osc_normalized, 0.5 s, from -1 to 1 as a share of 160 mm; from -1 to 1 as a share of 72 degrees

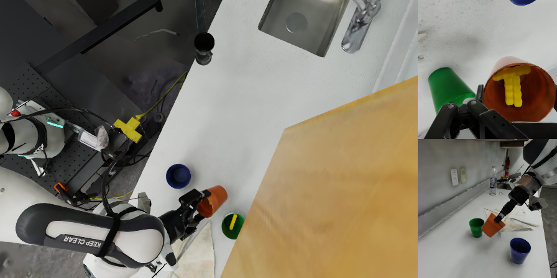R 559 246 141, 27 71 -65, -46 69 56, 79. Camera 480 344 966, -5 5 -100, 74 68 0

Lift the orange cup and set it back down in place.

[0.002, -0.001, 0.000, -0.063, -0.326, 0.314, 0.12]
